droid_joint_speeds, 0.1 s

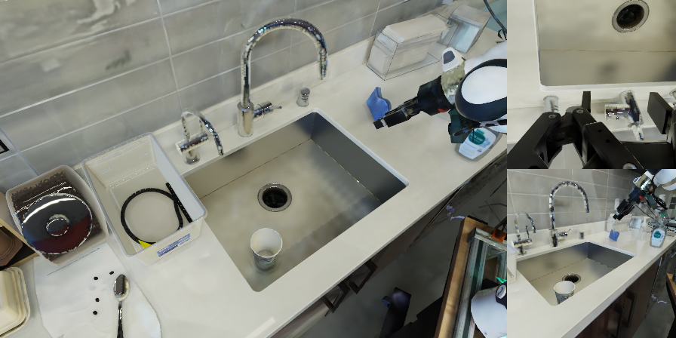R joints -15 -29 -11 -159 34 162 -39, 441 -201 369, 60 0 -80, 24 95 18, 59. Camera 412 491 931, 32 -54 -78, -86 -51 0

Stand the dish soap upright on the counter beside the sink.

[-0.73, -0.31, 0.56, -0.13, -0.30, -0.07, 0.84, 0.34]
